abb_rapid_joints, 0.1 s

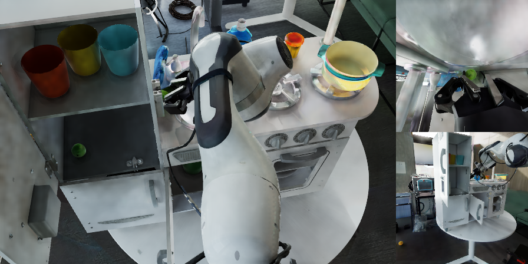R joints -18 34 -14 -68 61 106 -97, 770 -200 468, 52 58 -63, -76 65 -3, 45. Camera 151 -1 1200, 54 -25 -81, -44 -90 -1
MoveAbsJ [-18.3,34.2,-13.9,-68.1,60.5,105.8,-96.9], vmax, fine, tool0;
g_MoveTo 44.7;

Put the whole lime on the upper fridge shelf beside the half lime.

MoveAbsJ [-18.6,36.1,-13.5,-65.8,61.3,106.7,-97.2], vmax, fine, tool0;
g_MoveTo 43.9;
